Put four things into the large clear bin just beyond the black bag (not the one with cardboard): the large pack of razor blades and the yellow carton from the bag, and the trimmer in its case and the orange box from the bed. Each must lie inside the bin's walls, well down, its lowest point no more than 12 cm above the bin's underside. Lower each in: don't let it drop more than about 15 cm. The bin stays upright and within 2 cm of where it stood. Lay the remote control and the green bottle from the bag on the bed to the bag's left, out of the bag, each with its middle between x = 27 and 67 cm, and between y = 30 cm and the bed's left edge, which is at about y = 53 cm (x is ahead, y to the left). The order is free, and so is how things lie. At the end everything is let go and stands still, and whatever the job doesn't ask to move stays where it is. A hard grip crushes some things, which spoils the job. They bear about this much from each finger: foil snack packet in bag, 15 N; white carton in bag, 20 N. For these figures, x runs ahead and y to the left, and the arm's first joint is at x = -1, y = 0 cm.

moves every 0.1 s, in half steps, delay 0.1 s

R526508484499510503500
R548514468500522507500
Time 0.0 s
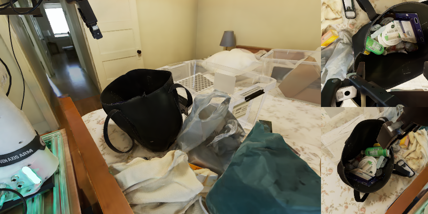C531 R445520397525597505457506590087e338468315

R572520453499530510500
R587524444497536511500
R595522444496538512500
R595518448495538510500
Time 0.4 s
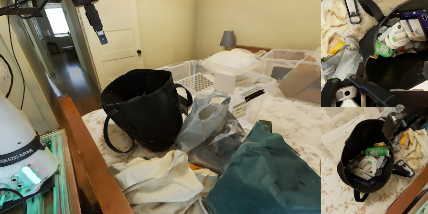C531 R453524390521598502468505595087e341464319

R597514452495538510500
R597514452494538509500
R597514452495540508500
R596514450494540509500
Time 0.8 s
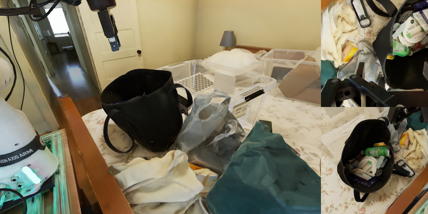C531 R465527382515599497486505599087e349458327

R596514450494540509500
R596514450493538507500
R596516450493538507500
R596520450491538505500
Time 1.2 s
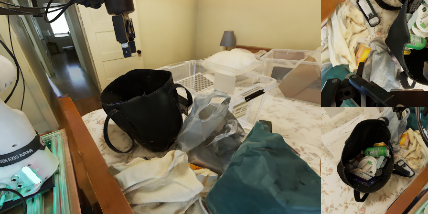C531 R477531375509599492504508600087e360453334

R595522448491538505500
R593530449491536505500
R592538450491536505500
R590542452490534504500
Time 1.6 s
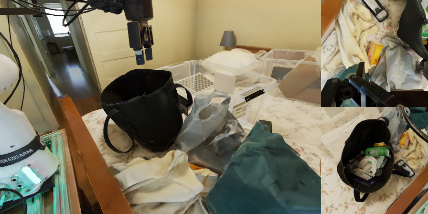C531 R488536367504599487522512597087e372450338

R583552456490532504484
R577560457492528503484
R572564460492526503486
R564572463493524500500
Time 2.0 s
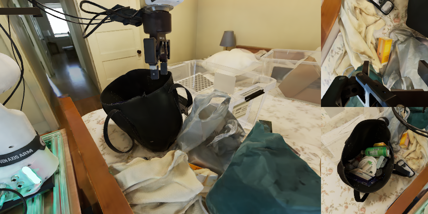C531 R498544361499598482535517592073e386450341

R556576465493520500500
R549580470494518499500
R540584473494514499500
R533586477497510499500
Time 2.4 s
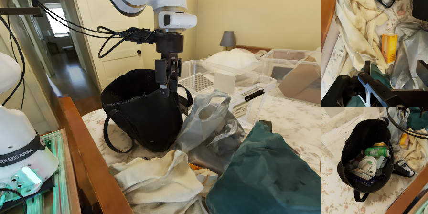C531 R504557356496598480543520588071e397451342

R527590479497508499500
R519592481497506499500
R512594481498504497500
R508596483
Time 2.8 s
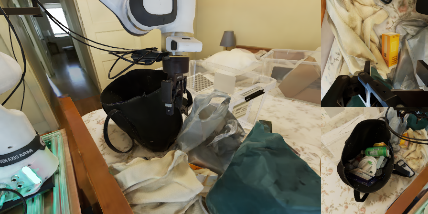C531 R507571354495598479546521586071e406453342

R504596483
R504596483
R505594485
R507594484
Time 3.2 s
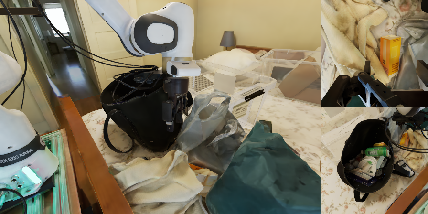C531 R507586353495598479546521586071e414455343

R507592484
R507584484
R506568487
R507554489
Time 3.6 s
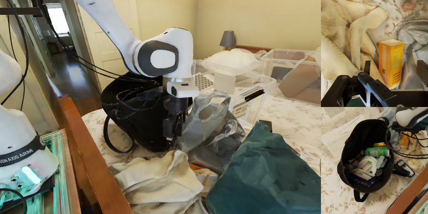C531 R507600352495598479546521586071e422459343

R508544490
R508534490
R509528492
R509524492
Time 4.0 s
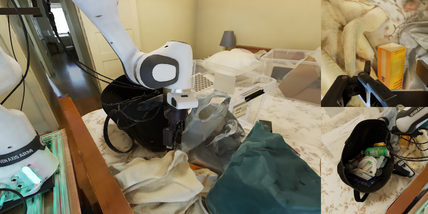C531 R507607351495598479546521586071e427462344

R509520492
R509518492
R510516494
R510518494
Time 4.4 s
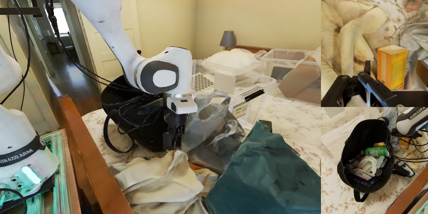C531 R507610351495598479546521586071e429463344

R510514494
R511508495
R511502495
R511498495
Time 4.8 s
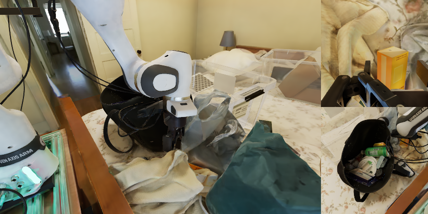C531 R507612351495598480546520586071e430464344

R511498495
R511498495
R510498496
R506500499
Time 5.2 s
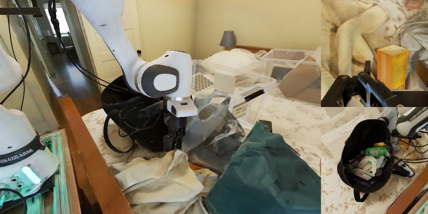C531 R508612350496598479547520586071e431464344

hold
hold
hold
hold
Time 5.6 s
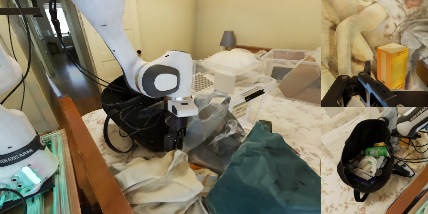C531 R508612350496598479547520586071e431464344

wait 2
R501520497
R500538496
R500550493
R499552494
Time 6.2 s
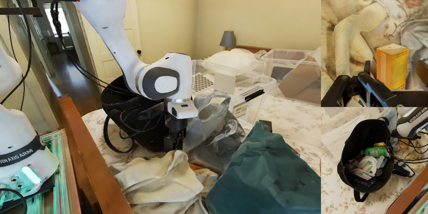C531 R508615350497598479547520586071e432466344

R502546496
R503536498
R503528498
R503518498
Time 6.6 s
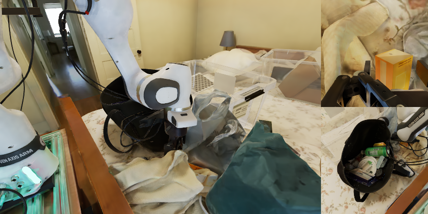C531 R508621349496598479547520586071e436469345

R502518496
R502518496
R501520497
R501518497
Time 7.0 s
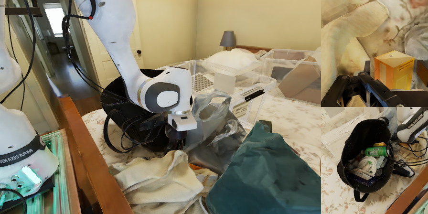C531 R508624349496598479547520586071e438470345

R502514499
R502508499
R503506501
R503504501
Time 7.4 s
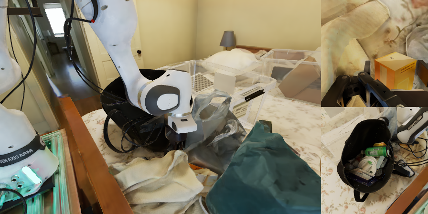C531 R508626348496598479547521586071e439471345

hold
hold
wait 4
R501500502500500500460
R501500502500500500460
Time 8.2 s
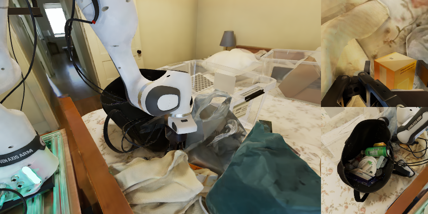C531 R508626348496598479547521586070e440472345

R501500502500500500460
R497498499498498501460
R496498498498498501460
R496498498498500501460
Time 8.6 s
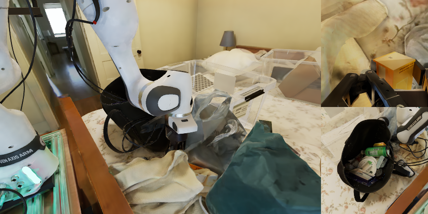C531 R509626349497598479547520586055e440472346

R496498498501500502460
R496498498
R496498498
R496498498
R496498498
R487484506505500509490
R475470513511502517490
R467456518515502524490
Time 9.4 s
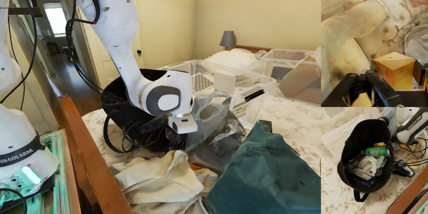C531 R508626349495598479547520586055e440472345

R462446521517502527490
R466430521517500524490
R471418522517500520490
R476400522517498513490
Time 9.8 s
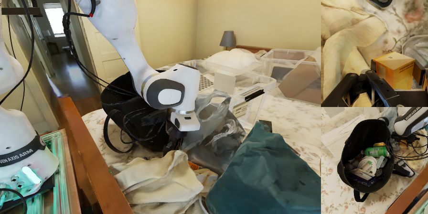C531 R504620352483598487547520586055e437469342

R478384521515498509490
R480372517515498505490
R481364514513498502490
R482348509511498498490
